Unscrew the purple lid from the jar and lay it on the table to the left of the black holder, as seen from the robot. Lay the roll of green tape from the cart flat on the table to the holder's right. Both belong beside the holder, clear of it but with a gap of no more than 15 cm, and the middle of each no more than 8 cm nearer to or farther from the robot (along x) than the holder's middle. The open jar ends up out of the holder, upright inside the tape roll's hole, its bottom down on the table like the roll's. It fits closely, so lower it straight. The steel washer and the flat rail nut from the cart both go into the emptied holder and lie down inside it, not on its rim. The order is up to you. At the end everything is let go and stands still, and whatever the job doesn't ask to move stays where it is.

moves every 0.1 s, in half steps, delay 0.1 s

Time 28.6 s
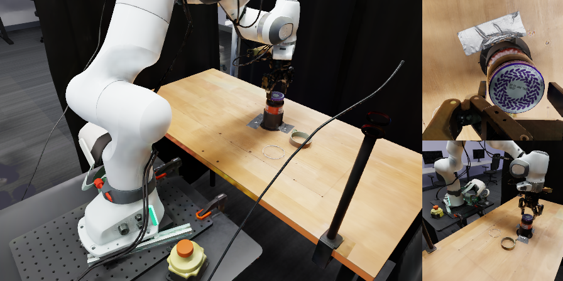C535 R561638516501600499583500556071e485523438

R500500500500500500460
R500500500500500500460
R500500500500500500460
hold
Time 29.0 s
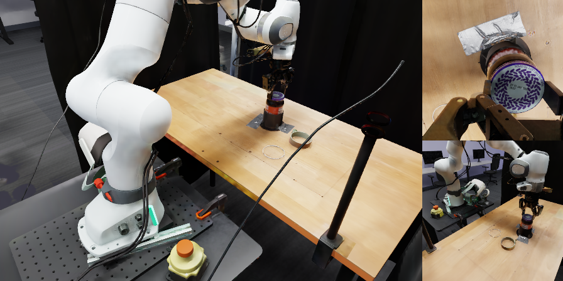C535 R561638516501600499583500556066e485523438

R500502500500484500490
R500504500500466500490
R500504500500428500490
R500504500500396500490
R500504500500374500490
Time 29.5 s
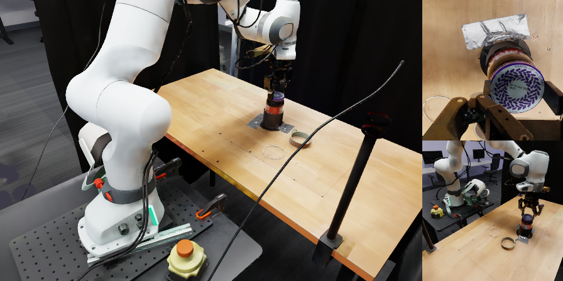C535 R562638516500600500569500573066e485523438

R500504500500364500490
R500504498500360498490
R500506498500358498490
R500506498500358498490
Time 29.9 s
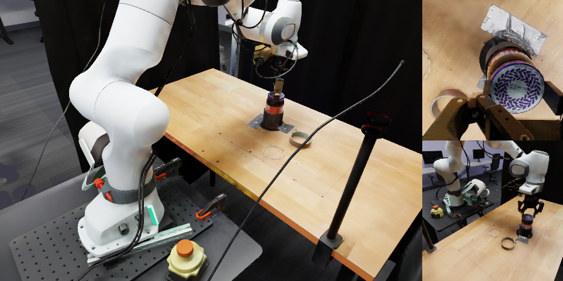C535 R562637516499600500508500600066e488523435

R500506498500356498490
R500506500502356498490
R500506500502356498490
R500506500502356496490
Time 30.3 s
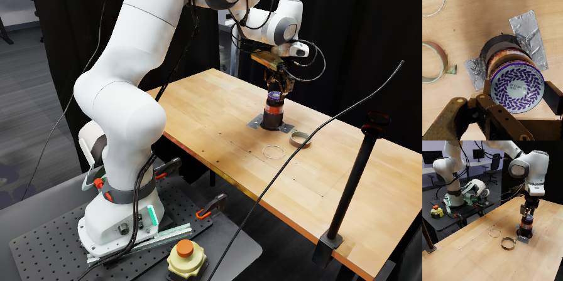C535 R561637516498600501439498579066e491523432

R500506500500356496490
R500496500500398496490
R500486500500440496490
R502466500500472496490
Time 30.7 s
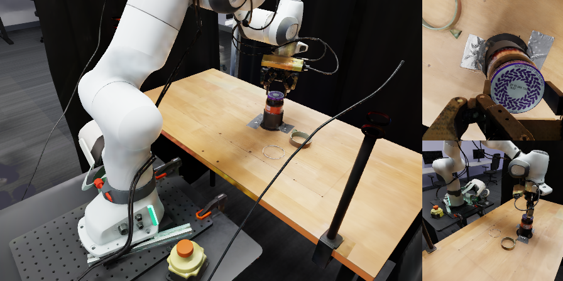C535 R561637516498600501404497529066e494523430

R502446500498486496490
R502450500498492496490
R502458500499494494490
R504474498499496494490
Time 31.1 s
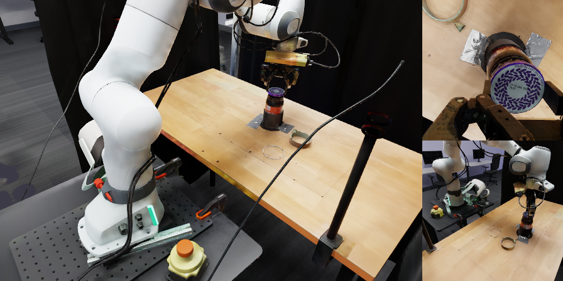C535 R561633517497600501402497521066e494522429

R503488494
R503492492
R503494492
R503494492
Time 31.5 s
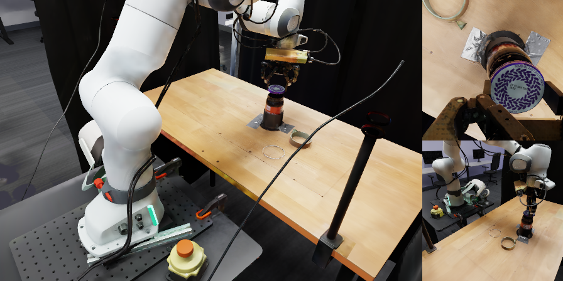C535 R561631517498600501402498520066e493521428

R501494494
R497496494
R498498496
hold
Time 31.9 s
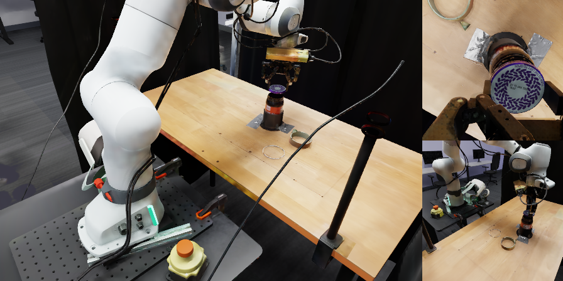C535 R562630516499600501402499519066e494521428

hold
hold
hold
R502500504
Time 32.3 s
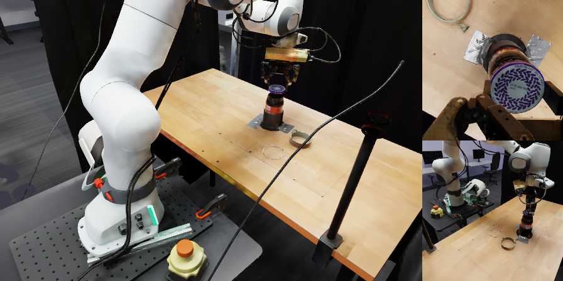C535 R561630516499600500402499519066e493520427

R502500504
R502500504
R502500504
R502500504
hold
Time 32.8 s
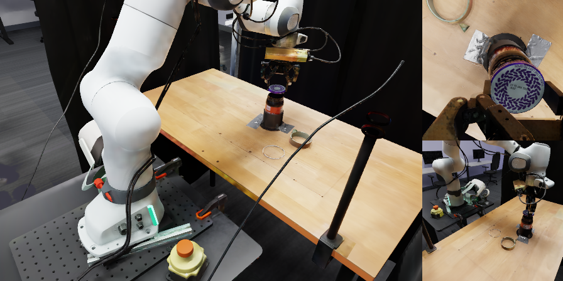C535 R561630516499600500402499520066e493520427

R482500522500502500490
R462500542500506500490
R446500560500508500490
R437500571500508500490
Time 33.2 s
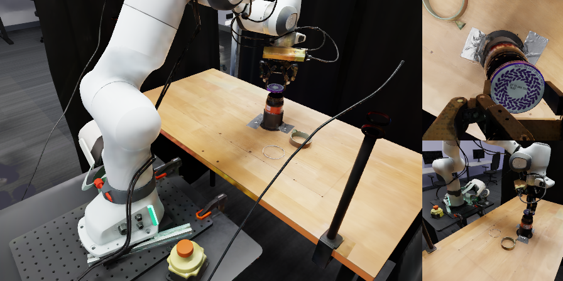C535 R559630518499600501402499521066e492520428

R437500575500508500490
R441498575498508500490
R446502576498508500490
R448506576498510500490
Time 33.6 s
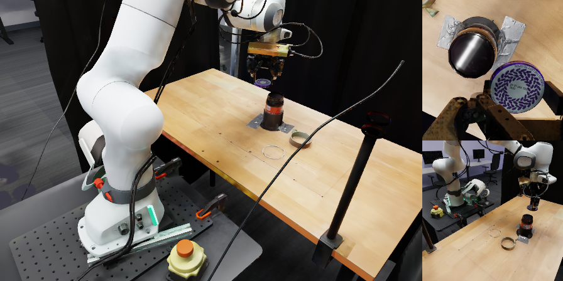C535 R548629528500600502403499525066e489521431

R449518574496510500490
R449530572496510502490
R459552565496510502490
R466568556496510502490
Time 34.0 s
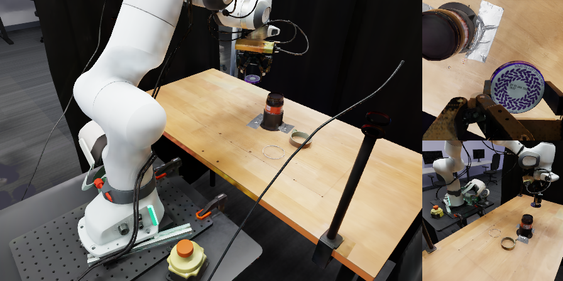C535 R540629537500600502404500529066e487522435

R482586542496508502490
R494596535498508500490
R505602526498510500490
R510604519498510498490
